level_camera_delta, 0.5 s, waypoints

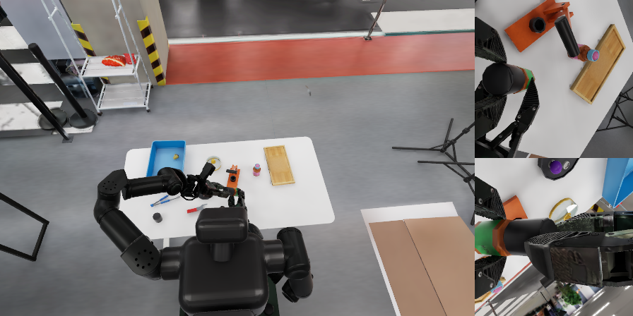R -4 1308 625, -11 30 95, 64 -71 29, 44. L -50 1259 605, 67 71 23, 58 -29 -77, 42. Camera 1405, 0 84 54, 100 -1 0

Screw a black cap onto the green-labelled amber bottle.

R497498499501499501456 L501501501554556520458
